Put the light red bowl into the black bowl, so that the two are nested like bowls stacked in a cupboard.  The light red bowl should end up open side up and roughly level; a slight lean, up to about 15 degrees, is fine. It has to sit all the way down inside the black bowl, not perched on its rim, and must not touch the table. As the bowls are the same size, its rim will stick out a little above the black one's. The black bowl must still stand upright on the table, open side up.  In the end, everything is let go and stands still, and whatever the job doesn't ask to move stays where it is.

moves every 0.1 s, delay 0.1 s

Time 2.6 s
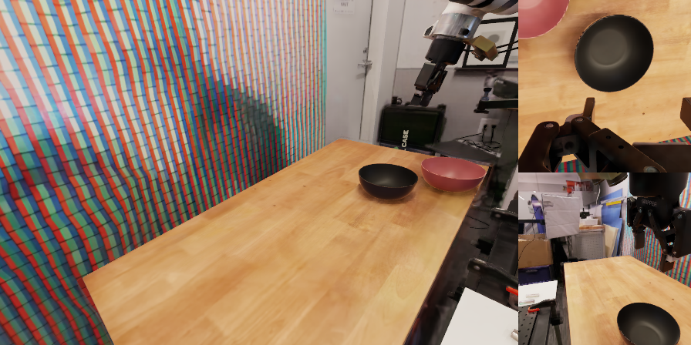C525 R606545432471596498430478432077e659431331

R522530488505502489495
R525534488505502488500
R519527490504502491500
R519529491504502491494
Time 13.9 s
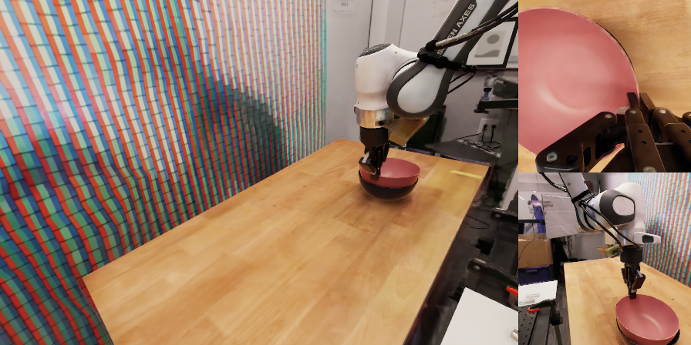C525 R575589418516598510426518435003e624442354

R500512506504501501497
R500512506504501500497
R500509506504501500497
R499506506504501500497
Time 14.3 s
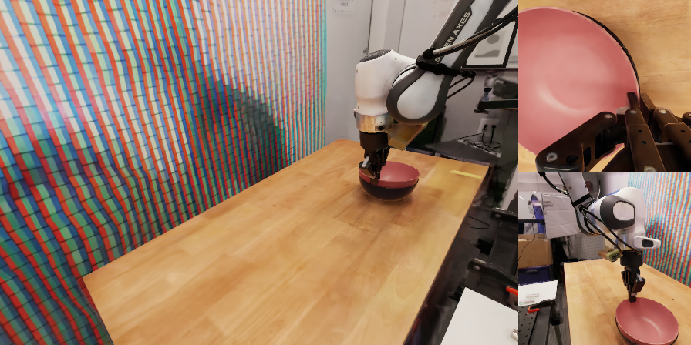C525 R575592418516598510426518435003e623443355

R499504506504501501497
R499504505504501501497
R499504505504501501497
R499504505504501501497
R500503504503501500497
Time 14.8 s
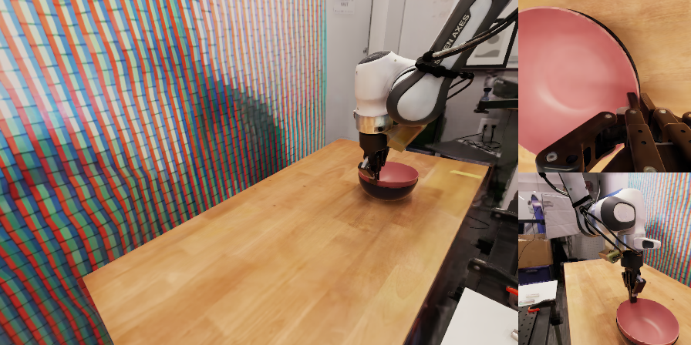C525 R575592419515598511426519436003e622444356

R501502502
hold
hold
R501501500500500500530
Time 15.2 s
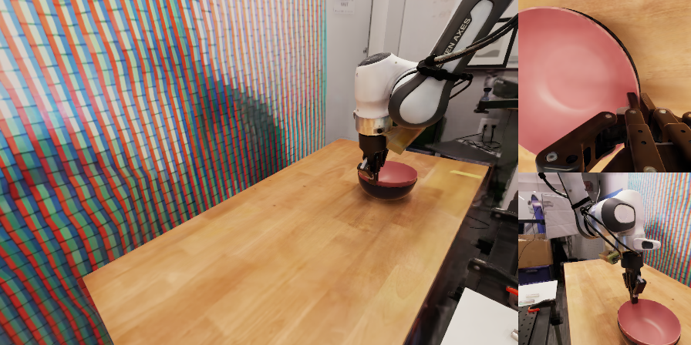C525 R575593419515598513425520437003e622444356

R501500499500500500530
R501500499500500500528
R500499499500500500519
R500498498500500500511
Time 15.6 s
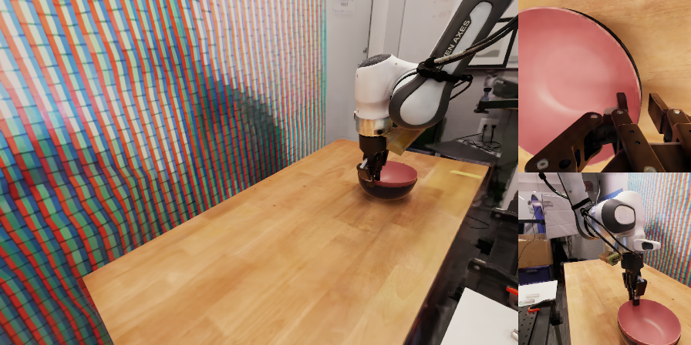C525 R575594420515598513425520437027e621444356

R500498498
R500498499
R500498499
R500498499
R500498499
R500498499
R501498499
R501498499
R497476496500500500525
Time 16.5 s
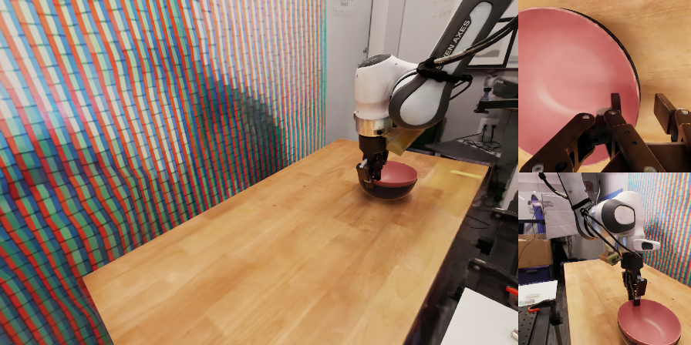C525 R575594419515598513425520437034e622444355

R494454493500500500525
R492435490499500500540
R491423486499500500539
R494442485498500500530
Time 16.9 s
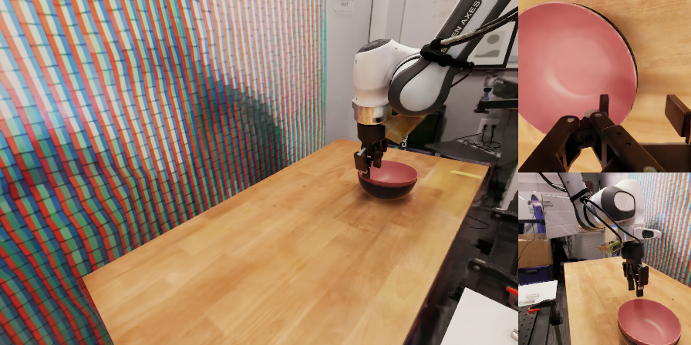C525 R572583420515598515425521437057e626441351

R498465486497500500521
R502488488496499499513
R504502490495499499505
R503506491495499499500
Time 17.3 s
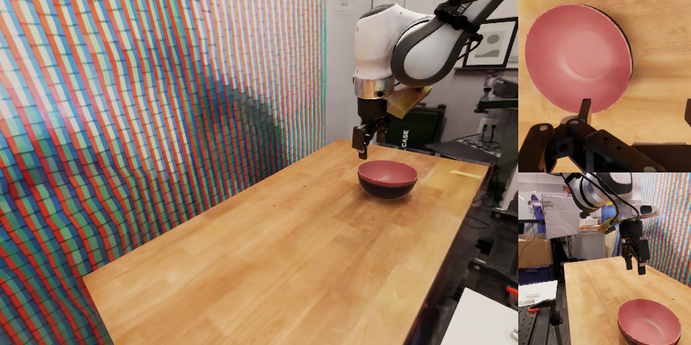C525 R571570419515597517425522438083e633436344

R501505492495499499500
R500503495496499499500
R499502498
R499501501
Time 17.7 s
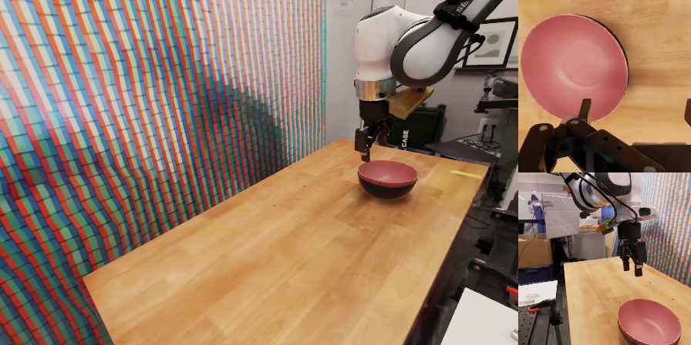C525 R572571416515598514425520437083e633436344

R498501503
R498501503
R498500503
R498500503
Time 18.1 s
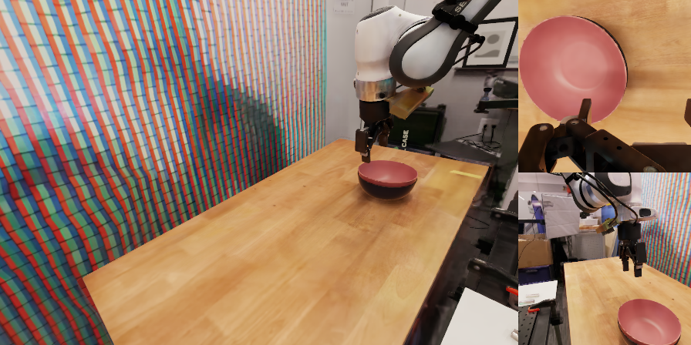C525 R572571416515598513425520436083e633436344

R499500502
hold
hold
hold
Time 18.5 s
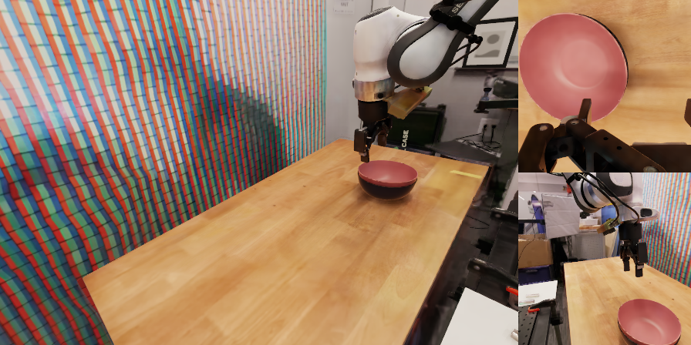C525 R571571417516598513425520437083e632436345

hold
hold
hold
hold
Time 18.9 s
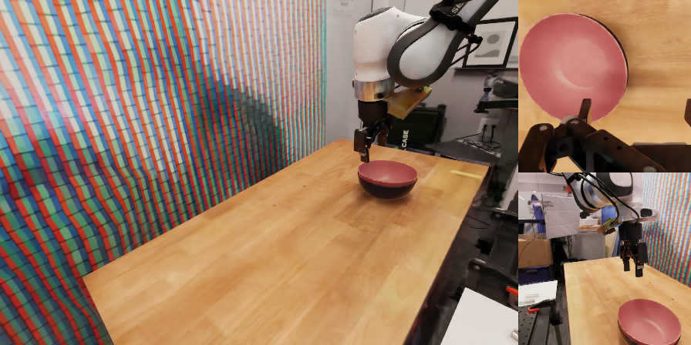C525 R571571417516598513425520437083e632436345

hold
hold
hold
hold
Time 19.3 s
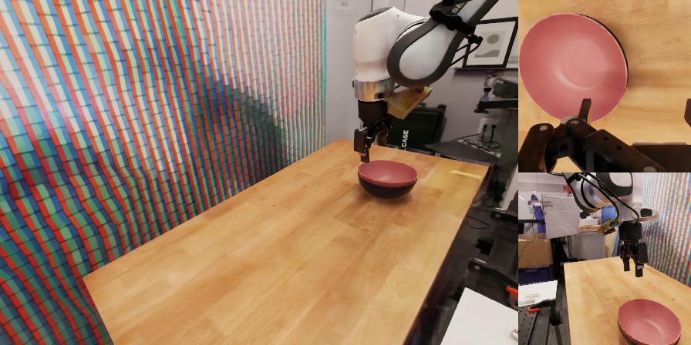C525 R571571417516598513425520437083e632436345

hold
hold
hold
hold
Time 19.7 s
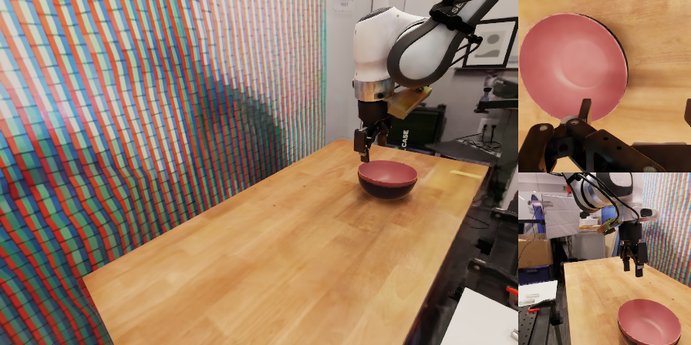C525 R571571417516598513425520437083e632436345

done
